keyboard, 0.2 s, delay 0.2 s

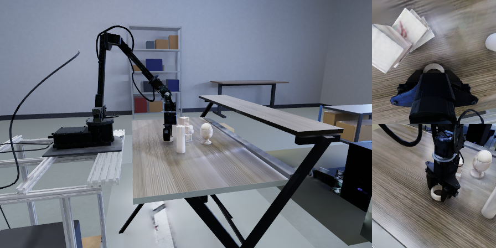R -71 259 851, 1 100 -3, -5 -3 -100, 41. Camera 283, 0 24 97, 100 0 0

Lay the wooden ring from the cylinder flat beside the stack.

> f1 z15
